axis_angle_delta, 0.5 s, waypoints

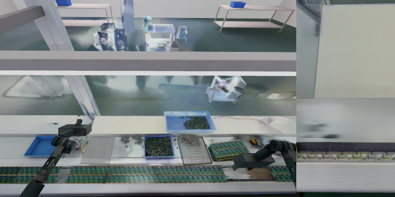R 348 -558 85, -1 0 -100, 0 -100 0, 80. L 607 416 152, 75 2 -66, 0 -100 -3, 80. Base. Camera 106 -2 893, 71 -2 -70, -1 -100 1

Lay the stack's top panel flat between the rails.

right position: 13.2 -1.8 1.0; rotation: 0.04 -0.08 1.00 5.7
left position: 0.0 0.0 0.0
base: 0.0 0.0 0.0
